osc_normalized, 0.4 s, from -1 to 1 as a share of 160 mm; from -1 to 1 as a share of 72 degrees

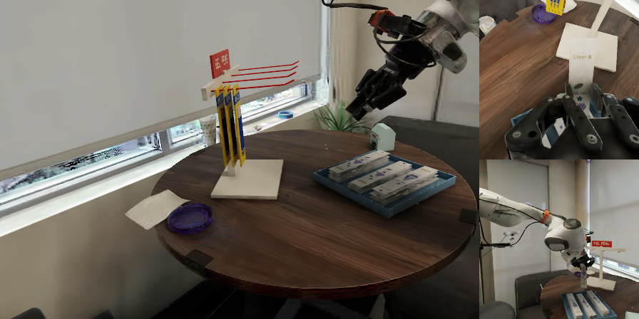R 604 -14 188, 52 46 -72, 73 -67 10, 32. Camera 302 626 386, 67 -63 -39, -71 -70 -9

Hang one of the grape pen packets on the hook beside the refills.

[0.155, 0.141, 0.134, 0.150, -0.110, -0.099, 1.00]
